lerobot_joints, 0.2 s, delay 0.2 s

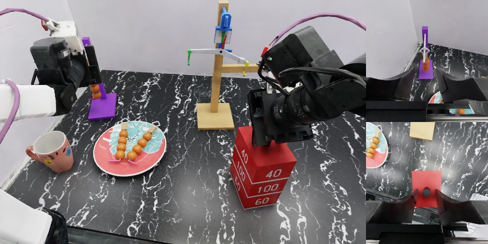R joints 45 76 70 -49 16 22, 252 -99 195, 60 20 -78, 31 -95 0, 51. L joints 8 80 46 27 -10 -1, 433 396 209, 94 31 -15, 31 -95 1, 61. Camera -106 12 552, 72 13 -68, 16 -99 -2
{"right_j1.pos": 45.4, "right_j2.pos": 75.6, "right_j3.pos": 70.0, "right_j4.pos": -48.7, "right_j5.pos": 15.9, "right_j6.pos": 21.8, "right_grip.pos": 57, "left_j1.pos": 8.3, "left_j2.pos": 80.2, "left_j3.pos": 45.5, "left_j4.pos": 26.6, "left_j5.pos": -9.5, "left_j6.pos": -0.8, "left_grip.pos": 68}

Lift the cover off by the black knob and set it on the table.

{"right_j1.pos": 45.5, "right_j2.pos": 75.8, "right_j3.pos": 70.0, "right_j4.pos": -49.0, "right_j5.pos": 16.0, "right_j6.pos": 21.6, "right_grip.pos": 51, "left_j1.pos": 8.3, "left_j2.pos": 80.2, "left_j3.pos": 45.4, "left_j4.pos": 26.6, "left_j5.pos": -9.5, "left_j6.pos": -0.8, "left_grip.pos": 69}
